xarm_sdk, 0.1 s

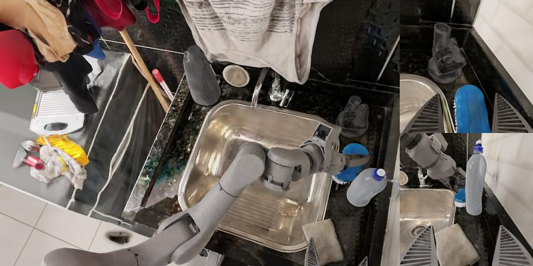R 288 -271 286, 91 -3 -41, -2 -100 2, 118. L 578 -252 268, 55 -47 -69, -37 -88 30, 98. Camera 167 -145 1197, 33 33 -88, 34 -92 -21
right.set_servo_cartesian([288.0, -271.0, 285.8, 177.0, -65.9, 1.3])
right.set_gripper_position(838)
left.set_servo_cartesian([578.1, -252.0, 268.2, 156.6, -41.0, -7.2])
left.set_gripper_position(691)

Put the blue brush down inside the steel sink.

left.set_servo_cartesian([581.0, -258.1, 264.6, 158.2, -39.5, -8.3])
left.set_gripper_position(690)
